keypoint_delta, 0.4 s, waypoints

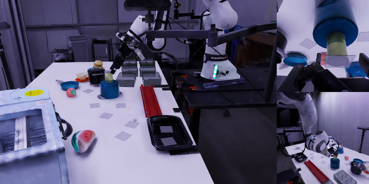R -148 385 1244, -56 83 -9, 16 0 -99, 70. Camera 534, 0 38 92, 100 0 0

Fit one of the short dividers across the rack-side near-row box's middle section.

R518506503488490497485490505
